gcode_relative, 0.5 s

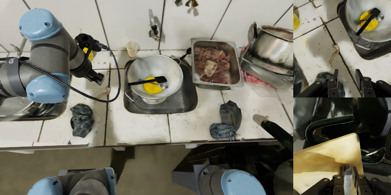R 76 -1084 185, 22 36 -91, -43 87 23, 21. L 405 194 381, 18 -9 -98, -44 -90 0, 39. Camera 68 2 901, 44 -3 -90, -3 -100 1

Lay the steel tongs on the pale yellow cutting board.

T1 G91 G1 X0.0 Y0.2 Z0.0 A0.0 B0.0 C0.0 S42.1
T2 G91 G1 X0.0 Y0.0 Z0.0 A0.0 B0.0 C0.0 S38.5
